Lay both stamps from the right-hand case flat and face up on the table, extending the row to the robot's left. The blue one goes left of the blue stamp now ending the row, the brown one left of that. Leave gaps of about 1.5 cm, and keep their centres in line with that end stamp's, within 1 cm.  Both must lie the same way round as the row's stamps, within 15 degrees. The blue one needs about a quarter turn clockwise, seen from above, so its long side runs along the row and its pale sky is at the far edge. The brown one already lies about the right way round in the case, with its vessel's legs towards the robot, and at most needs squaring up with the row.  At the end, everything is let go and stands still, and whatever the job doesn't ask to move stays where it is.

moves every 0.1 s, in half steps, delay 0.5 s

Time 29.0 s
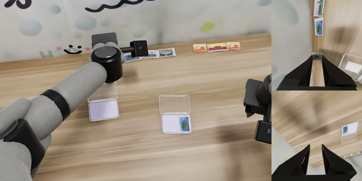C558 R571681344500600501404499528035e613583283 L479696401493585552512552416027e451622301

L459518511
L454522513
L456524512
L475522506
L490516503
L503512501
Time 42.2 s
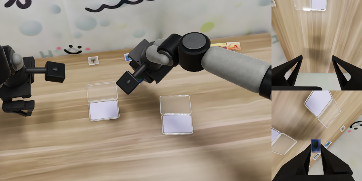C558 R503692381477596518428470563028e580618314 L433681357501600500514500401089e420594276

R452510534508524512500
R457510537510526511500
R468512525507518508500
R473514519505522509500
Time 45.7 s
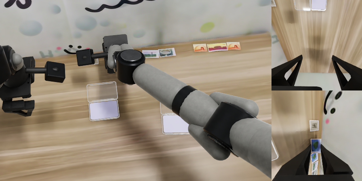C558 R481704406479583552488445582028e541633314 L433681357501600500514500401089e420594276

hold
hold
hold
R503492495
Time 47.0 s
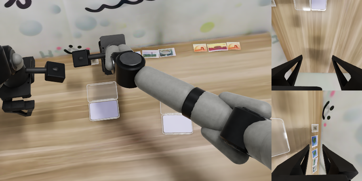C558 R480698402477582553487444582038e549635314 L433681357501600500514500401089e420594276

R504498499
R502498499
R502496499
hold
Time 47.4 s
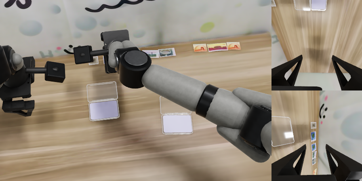C558 R483689398477581554488443581060e557633314 L433681357501600500514500401089e420594276

hold
hold
hold
hold
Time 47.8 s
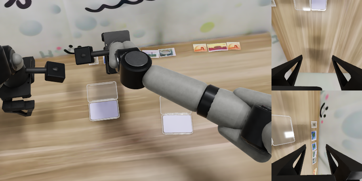C558 R483689397477581553488443581060e558633314 L433681357501600500514500401089e420594276

hold
hold
hold
hold
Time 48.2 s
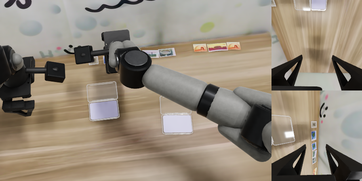C558 R483688397478582553488443582060e558633314 L433681357501600500514500401089e420594276

hold
hold
hold
hold
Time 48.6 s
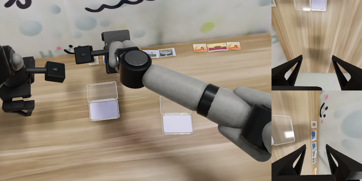C558 R483688397478582553488443582060e558633314 L433681357501600500514500401089e420594276

hold
hold
hold
hold
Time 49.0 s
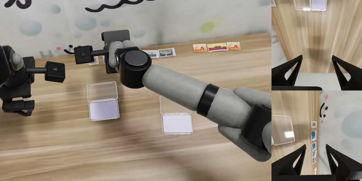C558 R483688397478582553488443582060e558633314 L433681357501600500514500401089e420594276

done
